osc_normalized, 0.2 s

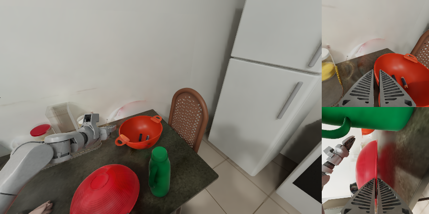R 234 148 68, 61 77 -19, -12 -15 -98, 3. L 620 301 181, 85 -16 -50, -11 -99 12, 13. Base. Camera 48 24 679, 85 0 -53, 0 -100 0

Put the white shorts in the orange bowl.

[0.000, 0.000, 0.000, 0.000, 0.000, 0.000, 1.00, -0.269, 0.233, 0.001, 0.034, -0.010, -0.100, 0.57, 0.000, 0.000, 0.000]
